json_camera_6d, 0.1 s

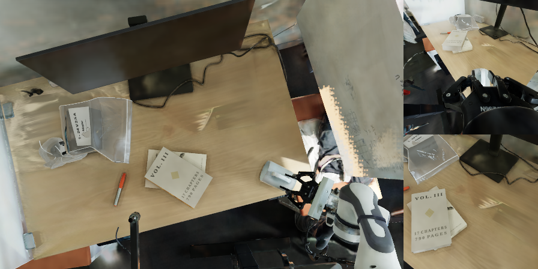R 306 172 1242, -74 -28 61, 41 -91 7, 43. Camera 1408, -1 -9 -100
{"arm": {"position": [0.306, 0.172, 1.242], "rotation": [-0.539, -0.304, -0.785, 0.406, -0.911, 0.074], "gripper": 0.043}}

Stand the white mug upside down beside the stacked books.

{"arm": {"position": [0.309, 0.163, 1.250], "rotation": [-0.530, -0.309, -0.790, 0.413, -0.907, 0.078], "gripper": 0.044}}
